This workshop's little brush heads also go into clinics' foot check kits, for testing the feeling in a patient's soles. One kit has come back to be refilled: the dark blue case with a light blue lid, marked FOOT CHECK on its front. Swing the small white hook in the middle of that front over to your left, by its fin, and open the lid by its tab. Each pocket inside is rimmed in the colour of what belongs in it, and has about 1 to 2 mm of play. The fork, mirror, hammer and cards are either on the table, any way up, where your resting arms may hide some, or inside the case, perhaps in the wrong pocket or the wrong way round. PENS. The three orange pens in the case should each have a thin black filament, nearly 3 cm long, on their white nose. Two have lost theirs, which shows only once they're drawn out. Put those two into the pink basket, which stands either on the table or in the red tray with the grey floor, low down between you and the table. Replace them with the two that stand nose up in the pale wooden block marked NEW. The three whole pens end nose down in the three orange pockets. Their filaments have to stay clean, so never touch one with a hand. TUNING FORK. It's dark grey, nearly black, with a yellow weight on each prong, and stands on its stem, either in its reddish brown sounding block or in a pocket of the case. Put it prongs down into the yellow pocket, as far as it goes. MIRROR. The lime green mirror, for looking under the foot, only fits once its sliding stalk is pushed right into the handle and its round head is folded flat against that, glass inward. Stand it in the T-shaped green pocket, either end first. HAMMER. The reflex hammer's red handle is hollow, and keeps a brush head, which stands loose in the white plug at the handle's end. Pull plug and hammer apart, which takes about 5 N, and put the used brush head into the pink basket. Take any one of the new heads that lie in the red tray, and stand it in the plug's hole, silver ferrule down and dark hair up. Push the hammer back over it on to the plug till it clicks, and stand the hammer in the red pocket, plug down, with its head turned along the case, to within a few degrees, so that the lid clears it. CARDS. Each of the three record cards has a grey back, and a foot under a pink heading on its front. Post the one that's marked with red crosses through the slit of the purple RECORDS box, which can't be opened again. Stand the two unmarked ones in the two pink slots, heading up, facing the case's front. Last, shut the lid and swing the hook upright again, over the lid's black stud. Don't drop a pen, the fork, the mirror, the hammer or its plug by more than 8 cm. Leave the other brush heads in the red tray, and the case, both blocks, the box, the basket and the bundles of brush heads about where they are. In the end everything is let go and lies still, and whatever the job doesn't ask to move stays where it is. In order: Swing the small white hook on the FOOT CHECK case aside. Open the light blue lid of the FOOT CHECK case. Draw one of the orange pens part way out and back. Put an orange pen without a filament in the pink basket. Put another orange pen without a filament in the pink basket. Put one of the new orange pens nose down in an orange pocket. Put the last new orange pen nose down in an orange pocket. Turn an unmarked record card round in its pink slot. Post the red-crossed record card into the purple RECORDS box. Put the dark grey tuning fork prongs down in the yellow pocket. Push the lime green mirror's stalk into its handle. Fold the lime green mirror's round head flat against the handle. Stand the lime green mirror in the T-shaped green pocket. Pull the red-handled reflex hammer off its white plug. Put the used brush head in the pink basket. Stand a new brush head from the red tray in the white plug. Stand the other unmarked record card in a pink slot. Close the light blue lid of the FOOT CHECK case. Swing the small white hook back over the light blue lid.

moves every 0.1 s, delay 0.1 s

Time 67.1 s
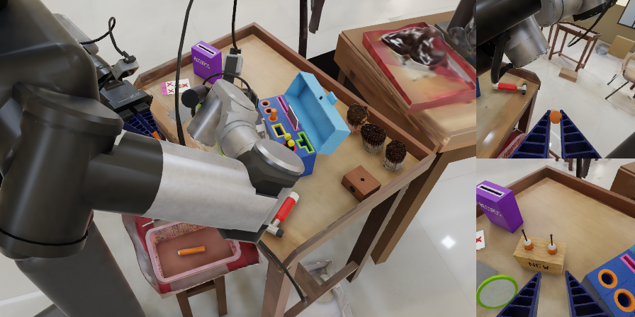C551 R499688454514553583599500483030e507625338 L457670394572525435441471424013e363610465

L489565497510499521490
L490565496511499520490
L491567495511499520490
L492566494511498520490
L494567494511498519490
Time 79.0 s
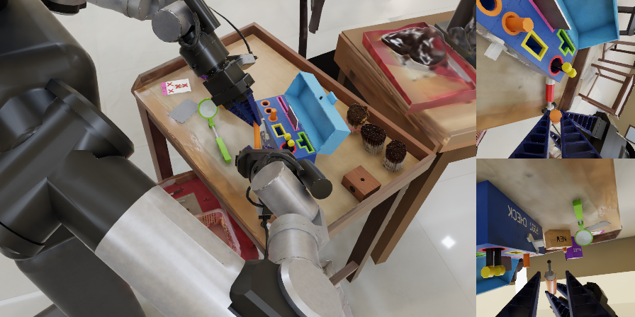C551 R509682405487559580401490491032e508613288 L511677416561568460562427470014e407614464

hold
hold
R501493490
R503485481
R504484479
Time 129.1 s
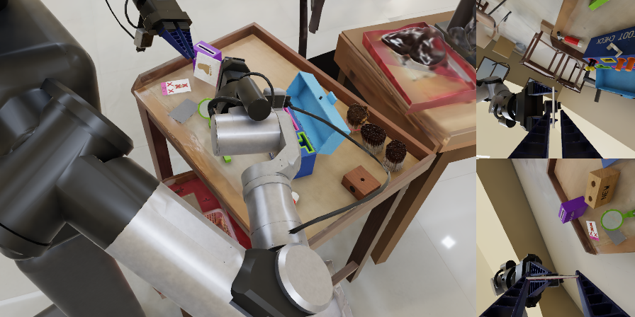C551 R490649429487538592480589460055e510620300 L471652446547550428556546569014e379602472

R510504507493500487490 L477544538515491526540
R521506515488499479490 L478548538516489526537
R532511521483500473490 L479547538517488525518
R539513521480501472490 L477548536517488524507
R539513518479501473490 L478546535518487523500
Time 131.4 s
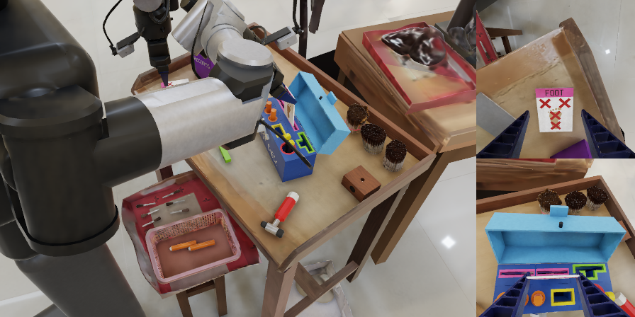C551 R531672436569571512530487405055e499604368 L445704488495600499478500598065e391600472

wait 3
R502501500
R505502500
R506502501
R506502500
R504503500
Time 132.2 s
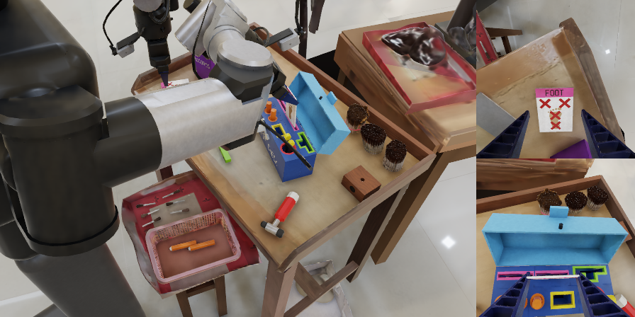C551 R532673436569572512530487406055e499604368 L445704488495600499478500598065e391600472

R502503500
R501503500e501495501
R501503501e501495501
R502503502
R501504503
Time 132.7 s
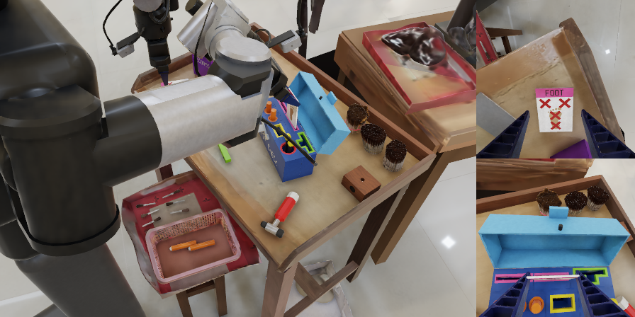C551 R533674436569571512529487405055e498604368 L445704488495600499478500598065e391600472

R499506503
R497507502
R496510501
R495512500
R494512500500499503490
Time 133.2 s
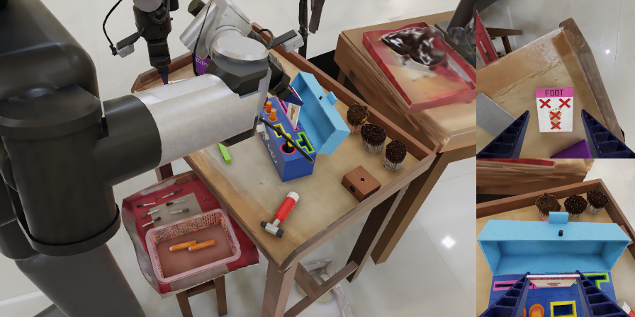C551 R536674437571570512529487405055e498604369 L445704488495600499478500598065e391600472

R492511499500499504490
R492511499499499504490
R491511499499499503490
R490511499499499503490
R490511499499499503490
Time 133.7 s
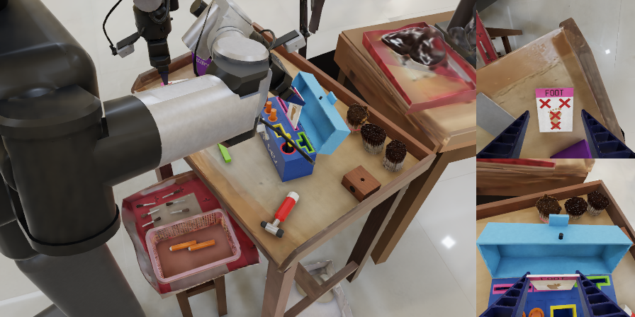C551 R536674437571570512529487405055e498604369 L445704488495600499478500598065e391600472

R490511499499499503490
R490511499499499504490
R489511499499499504490
R489511499500499504490
R489511499500500504490
R489511499499499503490
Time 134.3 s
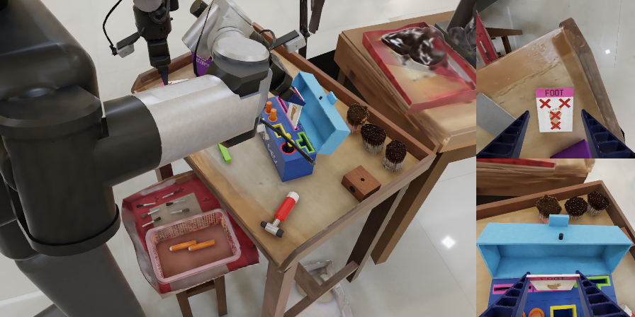C551 R536674437571570512529487405055e498604369 L445704488495600499478500598065e391600472

R489511499499499503490
R489510499499499503490
R489510499499499504490
R489504499499499504490
R489497500499499504490
R484496498
R483495497
R491495498
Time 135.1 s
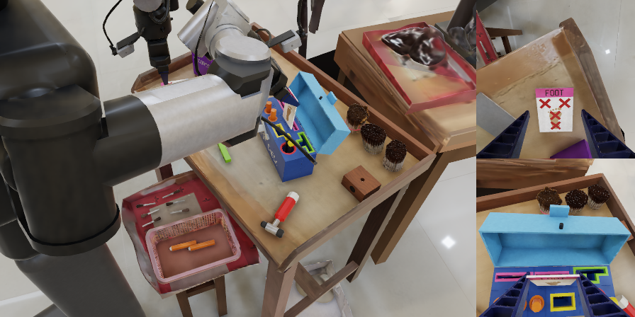C551 R531673435568572512530487406055e499603368 L445704488495600499478500598065e391600472

R497498500
hold
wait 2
R503498502503499492490
R506496503506497484490
R503502500503497490490
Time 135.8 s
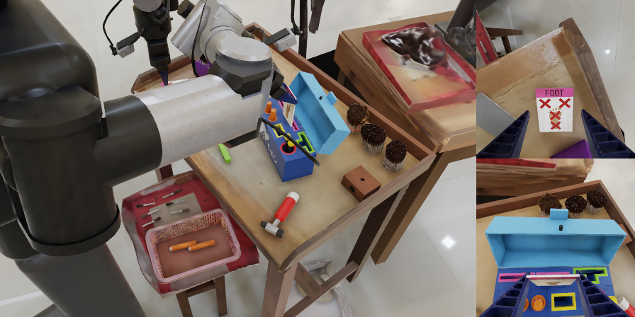C551 R532672436576563516530488405055e499604368 L445704488495600499478500598065e391600472

R503504499
R504503500
R503504499
R502504499
R501504500
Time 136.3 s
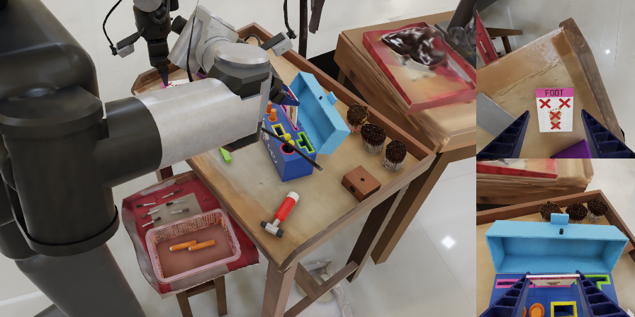C551 R533673436577562517531488406055e499605367 L445704488495600499478500598065e391600472

R501503501e498496504
R501503503e497496505
R501505503
R499506502
R497509501
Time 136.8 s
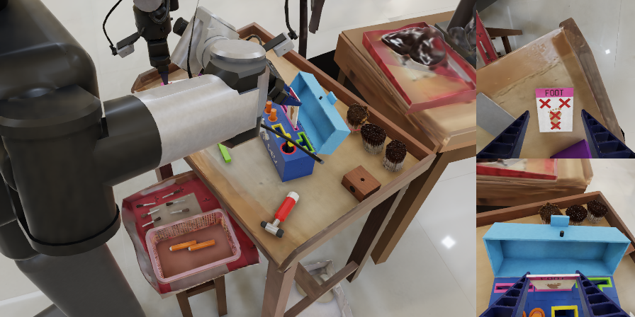C551 R534674437578561517530488405055e498605368 L445704488495600499478500598065e391600472

R497512500
R496511500
R494511499
R493511499499499503490
R492511499499499503490
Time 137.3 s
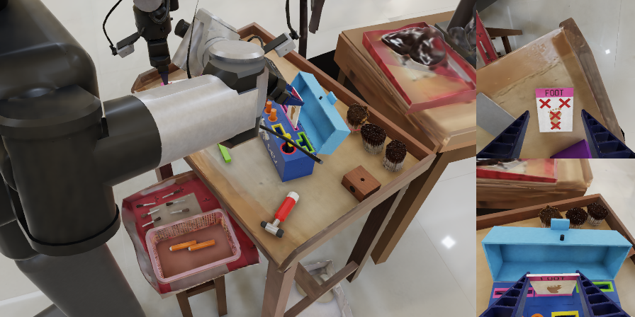C551 R536674437579559517530488405055e498605368 L445704488495600499478500598065e391600472

R492510499499499503490
R492510499499499503490
R492510499499499503490
R492510499499499503490
R492511499499499503490
R492510499499499503490
R492510499499499503490
R492510499499499503490
R492510499499499503490
R492503499499499503490
R492496499499499503490
R486495497
R485495497
R491496499
R497497500
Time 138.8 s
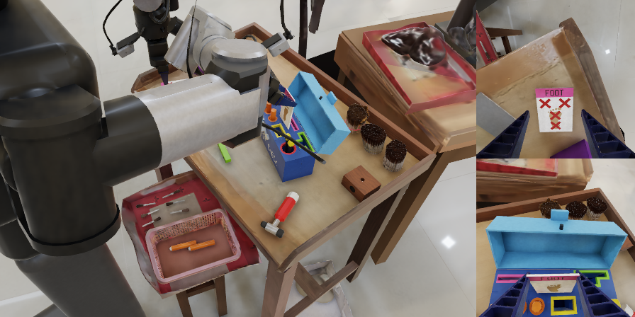C551 R530673436576562517531487406055e499604368 L445704488495600499478500598065e391600472

R500498501
R501498501
R501498501
R501498501
hold
hold
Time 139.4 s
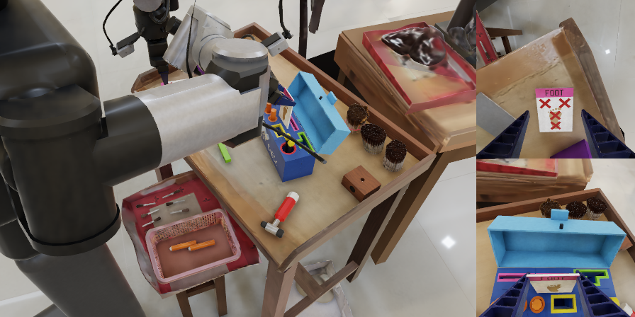C551 R531673436577562517531488406055e498604368 L445704488495600499478500598065e391600472

hold
R504498502503499492490
R508497503505498484490
R505504500502498490490
R505507497
R505504498
R502505498
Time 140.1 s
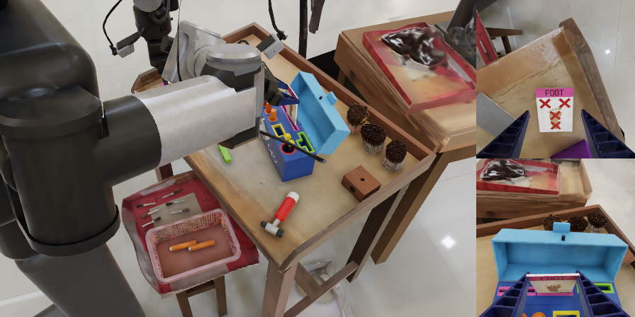C551 R533672437584550522531489406055e497606369 L445704488495600499478500598065e391600472

R501505499
R500506499
R501505500
R501506501
R501506500
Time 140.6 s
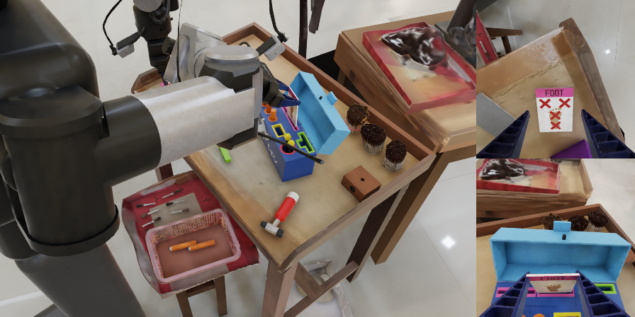C551 R534674438584550522531489406055e496607369 L445704488495600499478500598065e391600472

R500506499
R500509498
R501512497
R499512497
R497511496
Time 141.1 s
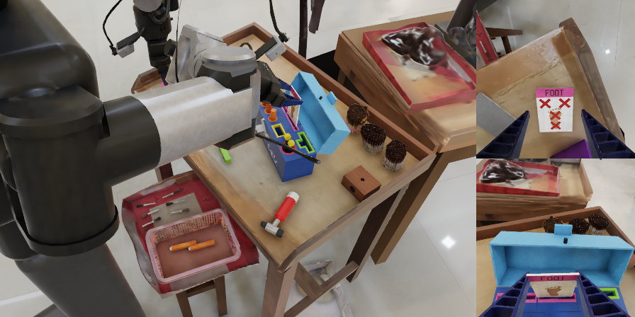C551 R535674438585548522531489405055e495608369 L445704488495600499478500598065e391600472

R495511496
R495511496
R495511496
R495511496
R495511496
R495511496
R495511496
R495511496
R495511496
R495511496
R495511496
R495504496
R495497497
R490496495
R486495495
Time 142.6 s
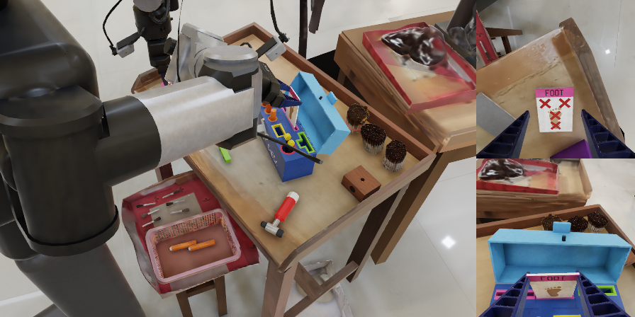C551 R533673437584550521531488406055e496607369 L445704488495600499478500598065e391600472

R490498497
R497499499
hold
hold
hold
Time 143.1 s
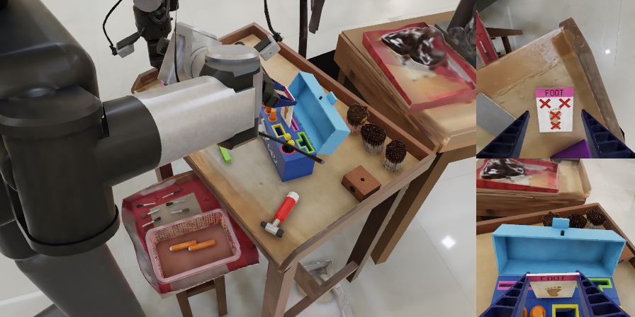C551 R531672436584550521531488406055e496607369 L445704488495600499478500598065e391600472

hold
R502499501502499494490
R505498501503499489490
R505503499501499493490
R506505498
R504505498
R502505498
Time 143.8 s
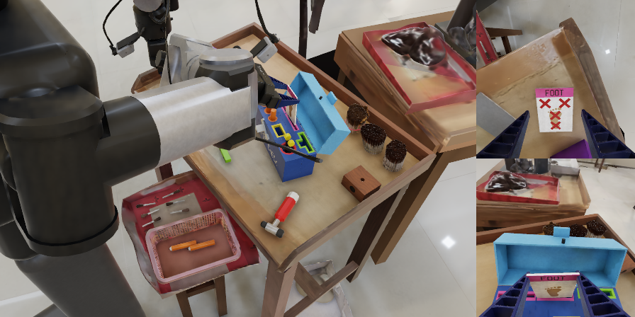C551 R533672437588541524531489406055e495609369 L445704488495600499478500598065e391600472

R501505499
R501506499
R501506500
R501506501
R500506501
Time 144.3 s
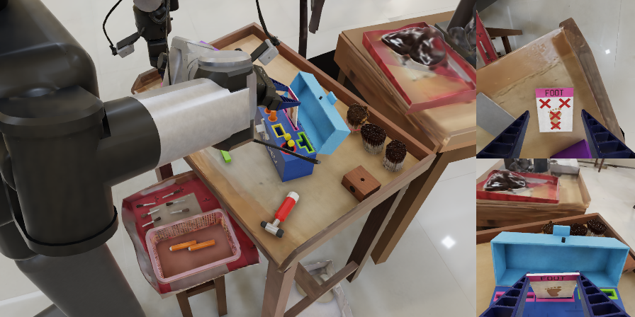C551 R534673438588541524531489406055e494610369 L445704488495600499478500598065e391600472

R500506500
R500509499
R500512498
R499512497
R497511497
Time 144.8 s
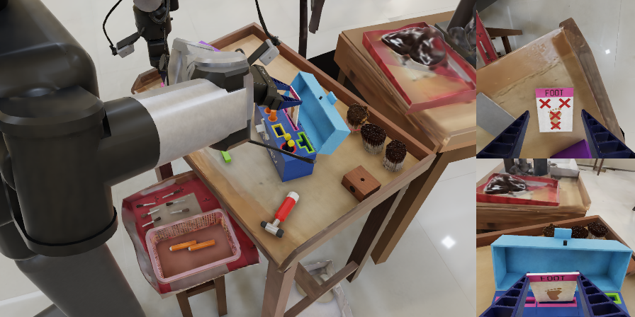C551 R535673438589539524530489405055e493610370 L445704488495600499478500598065e391600472

R496511497
R496511497
R496511497
R496511497
R495511497498500502490
R495511497498500502490
R495511496499499503490
R495511496499499503490
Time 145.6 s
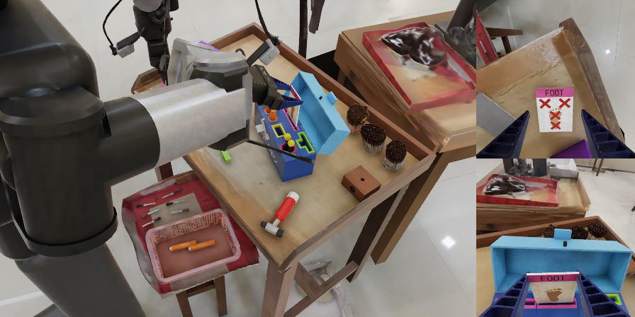C551 R535673438589539524530489405055e492611370 L445704488495600499478500598065e391600472

R495511497498499502490
R495511497498500502490
R495511496498500502490
R495511496498500503490
R495511496498500503490
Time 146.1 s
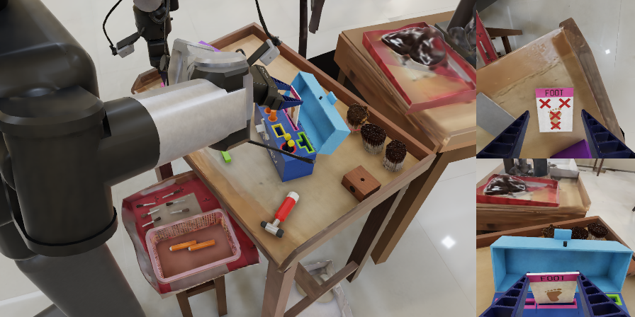C551 R535673438589539524530489405055e493610370 L445704488495600499478500598065e391600472

R495504497498500503490
R495497497498500503490
R489496495
R486495496
R490499498
R497500500
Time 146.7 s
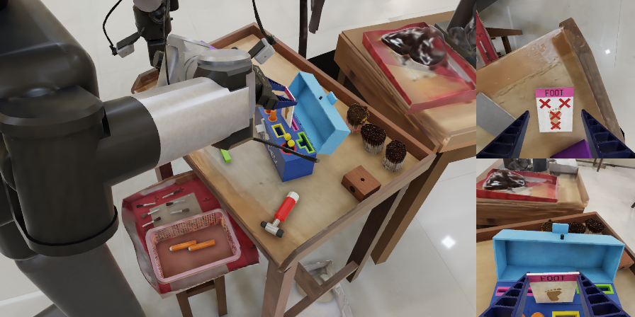C551 R531672436588542523531488406055e494609370 L445704488495600499478500598065e391600472

hold
hold
R503499499502499495490
R507498499504498490490
R507503497501499493490
R507505497
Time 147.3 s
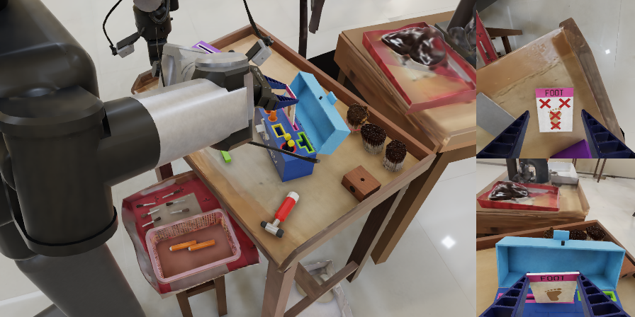C551 R533671436591533526531489406055e493610369 L445704488495600499478500598065e391600472

R504505498
R502506498
R501506499
R501505499
R501505500
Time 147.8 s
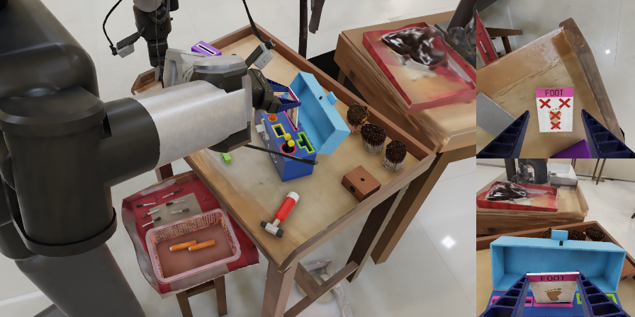C551 R534673436591533526531488406055e492612370 L445704488495600499478500598065e391600472

R501505502
R501505501
R501506500
R500509499
R500511498
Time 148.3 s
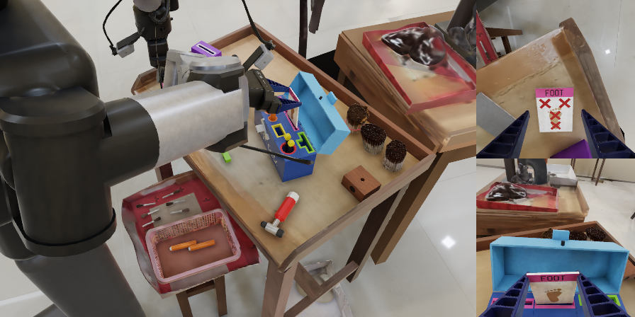C551 R535674437591532525530488405055e491613370 L445704488495600499478500598065e391600472

R499511498
R497511498
R496511498
R498505499
R498505499
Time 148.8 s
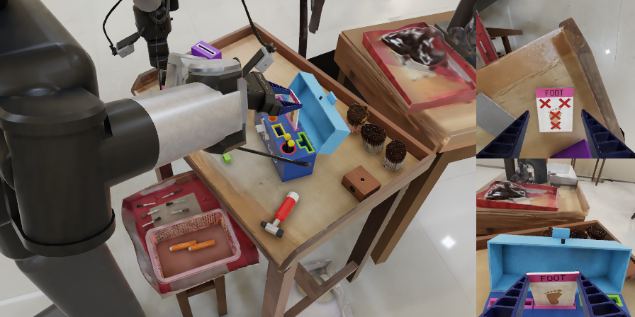C551 R535675437591532525530488405055e490613370 L445704488495600499478500598065e391600472

R498504499
R498504499
R498503499
R498502499
hold
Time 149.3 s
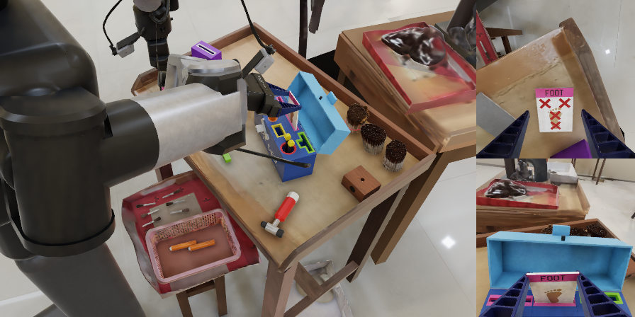C551 R535676437591533525531488406055e491614369 L445704488495600499478500598065e391600472

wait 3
R502504496507500502490
R503507492513500504490
R501512494508499502490
R500515496
R501516499
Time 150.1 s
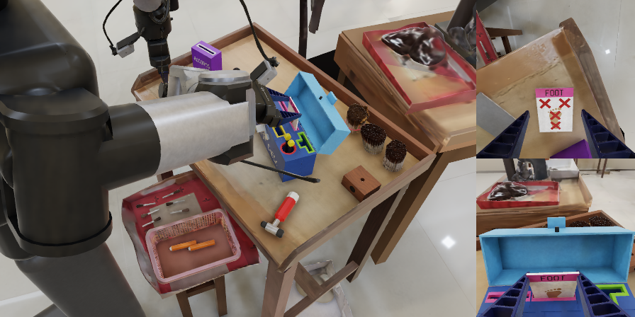C551 R535681435590533530531500405055e493616366 L445704488495600499478500598065e391600472

R501517500
R502513500e492513496
R502508501e494512496
R502504500501501501514
R502500500501501500509
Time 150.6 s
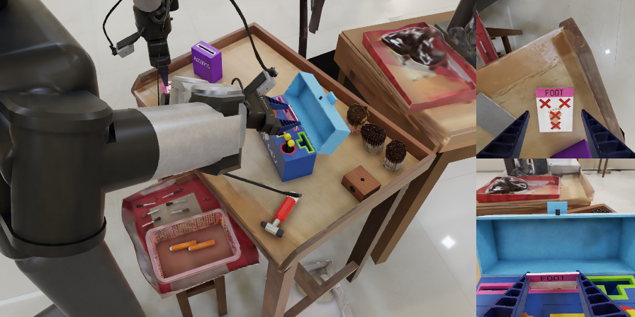C551 R535687435590533530531500405056e490621365 L445704488495600499478500598065e391600472

R502500499500500500507
hold
hold
hold
hold
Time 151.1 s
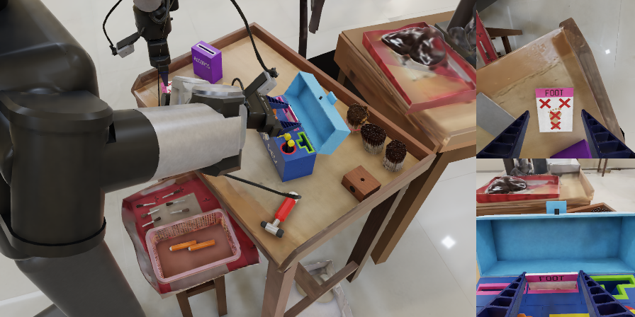C551 R535687435589533530532500405063e490621365 L445704488495600499478500598065e391600472

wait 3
R492494498 L498509497
R483489495 L496518494
R481487496 L495522495
R485486498 L497519500
R492490500 L498513502
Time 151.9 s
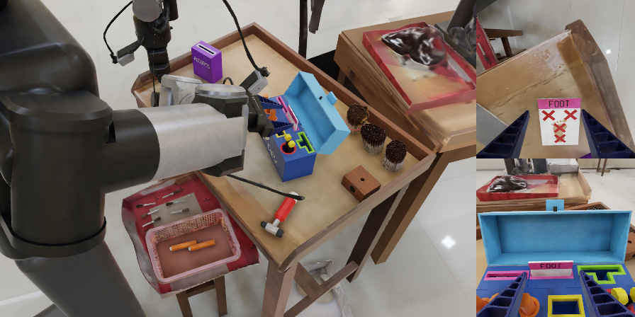C551 R528684432589534529531500405064e491621364 L444712486495600499478500598065e392603471

R498494502 L499508502
R501496501 L500505502500499500460
R501496502 L499504503500499500460
R501496502 L498502503500500500460
R501496502 L498502502500500500460
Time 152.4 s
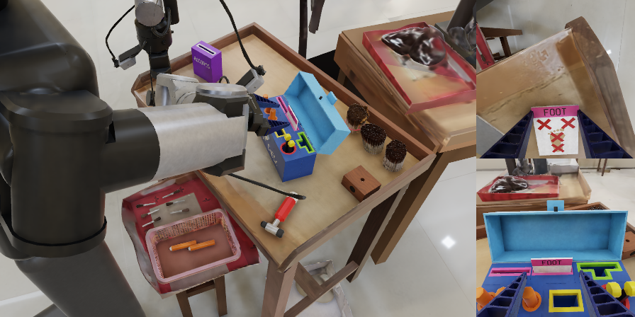C551 R528683432589534530532500405064e492620364 L444714487496600499478500597055e393605471

R501496501 L498502502500500500460
R501498501 L498502502
L498503501
L498503501
L498502501
L498502501
L497503501
L498503501
L498502501
L498502501
L497503501
L497503501
L498502501
L499497502
L499492503
L501477504503506498490
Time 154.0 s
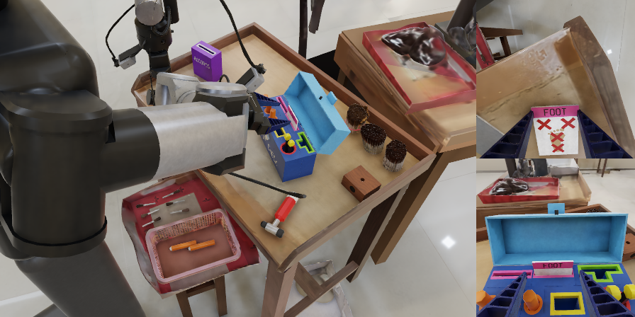C551 R528682432589533530531500405063e492620365 L444713488495600499478500598055e391603471

L505465504506511495490
L508463503512521492490
L510467502516529489490
L508473498517532491490
L506477499519531493490
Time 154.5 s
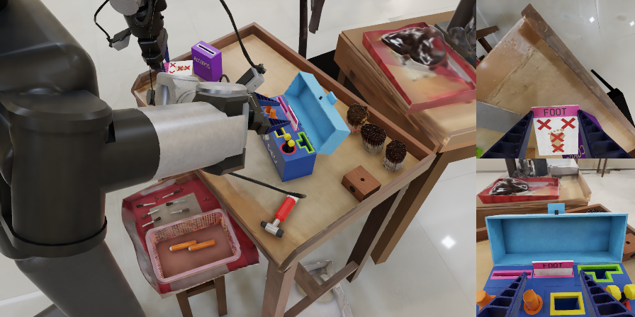C551 R528682432589533530531500405063e492620365 L448696491513597522516477596055e381593474

L507481498521530495490
L506483499522529496490
L505484498523528498490
L504485498524526499490
L505487498526524501490
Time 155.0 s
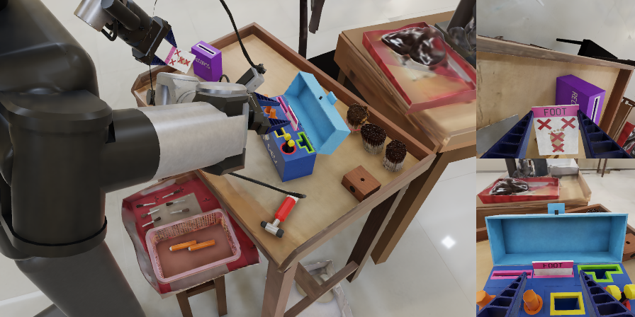C551 R528682432589533530531500405063e492620365 L453685493538579548556439557055e373590473

L504489501528522503490
L505490500529521504490
L505490500529520505490e497521496
L505491500530517506490e500525496
L505491503532515506490
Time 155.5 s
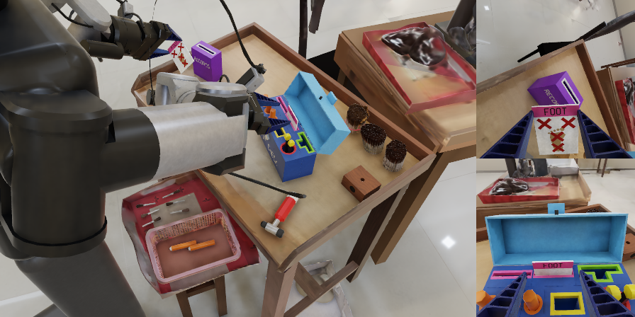C551 R528682432589533530531500405063e492620365 L456678494555550567571430493055e372598472

L505493503533513507490
L504493504534510508490
L505493504534508509490
L505493505535506509490
L509490507535504509490
